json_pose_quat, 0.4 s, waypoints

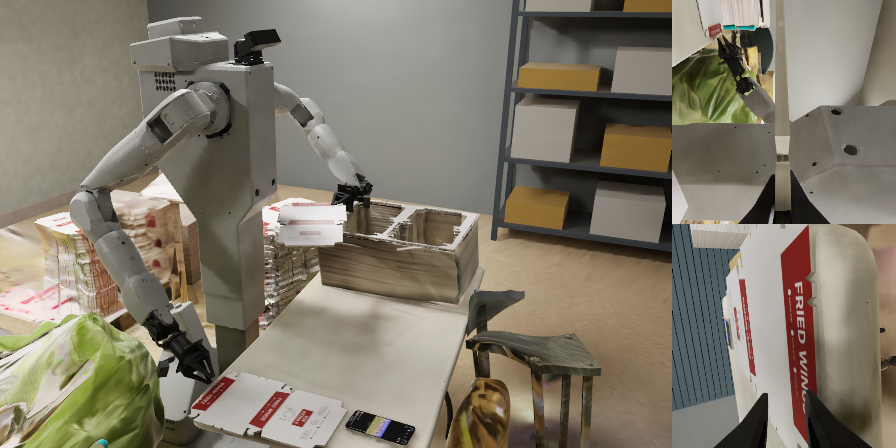R 196 -496 33, 86 -29 -42, -40 10 -91, 23. L 284 241 309, -17 -99 -3, 1 -3 100, 6. Camera 1015 -1711 997, -33 88 -34, 94 35 0
{"right": {"position": [0.196, -0.496, 0.033], "rotation": [0.308, -0.502, 0.675, -0.444], "gripper": 0.023}, "left": {"position": [0.284, 0.241, 0.309], "rotation": [0.695, 0.714, -0.057, -0.063], "gripper": 0.006}}

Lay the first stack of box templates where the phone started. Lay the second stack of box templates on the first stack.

{"right": {"position": [0.189, -0.498, 0.029], "rotation": [0.301, -0.505, 0.681, -0.437]}, "left": {"position": [0.296, 0.245, 0.316], "rotation": [0.700, 0.710, -0.050, -0.055], "gripper": 0.000}}
